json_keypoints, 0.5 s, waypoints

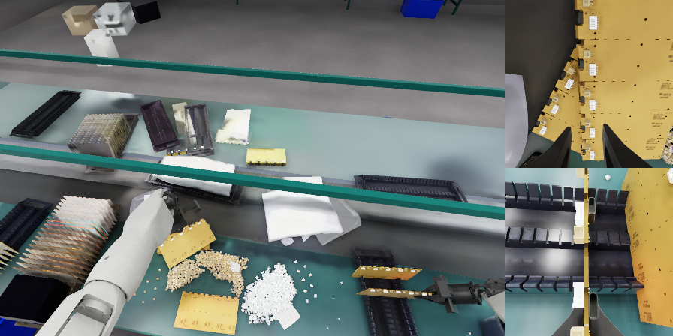R 376 -481 67, 12 73 -67, 99 -7 9, 2. L 619 353 79, 9 3 -100, -83 -56 -9, 26. Base. Camera 158 60 965, 66 0 -76, 0 -100 0
{"right": {"points": [362.2, -569.4, 147.0, 365.0, -480.5, 65.7, 387.2, -482.0, 67.8]}, "left": {"points": [608.5, 349.6, 198.7, 600.3, 340.2, 77.2, 638.1, 365.6, 81.3]}, "base": [0.0, 0.0, 0.000]}

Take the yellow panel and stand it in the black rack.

{"right": {"points": [365.7, -564.4, 150.1, 368.0, -478.5, 65.8, 387.9, -479.8, 67.3]}, "left": {"points": [606.5, 350.7, 191.1, 597.6, 341.2, 69.5, 636.5, 367.4, 73.7]}, "base": [0.0, 0.0, -0.001]}
